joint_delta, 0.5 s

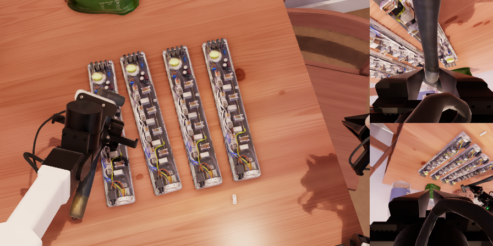R joints -32 62 63 -68 -40 -60, 240 -322 251, 58 41 -70, -57 82 1, 6. L joints -26 101 62 -11 -2 5, 407 111 102, 59 -26 -76, 52 85 12, 27. Camera 29 30 1113, 31 -7 -95, -23 -97 0

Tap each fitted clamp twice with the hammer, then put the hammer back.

R500500500500500500501 L617565568480630446473
